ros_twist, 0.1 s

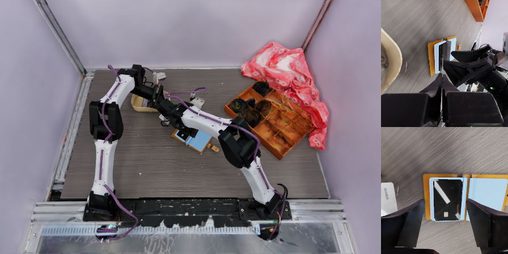R 360 -1 47, 52 -23 -82, -52 -85 -10, 78. L 429 86 91, -11 -86 -51, -28 -46 84, 1. Camera -158 -29 966, 49 1 -87, -1 -100 -2

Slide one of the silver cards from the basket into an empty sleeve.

right_twist: {linear: {x: -0.001, y: 0.011, z: -0.016}, angular: {x: 0.00, y: 0.00, z: 0.00}}
right_gripper: {position: 0.078}
left_twist: {linear: {x: 0.000, y: 0.000, z: 0.000}, angular: {x: 0.00, y: 0.00, z: 0.00}}
left_gripper: {position: 0.000}
